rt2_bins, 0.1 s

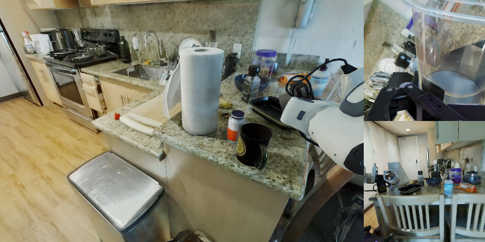R 453 -13 137, 61 -78 -17, -51 -22 -83, 84. Camera 263 586 383, 69 -50 -53, -60 -80 -2

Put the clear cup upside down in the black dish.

0 132 123 134 142 105 124 127
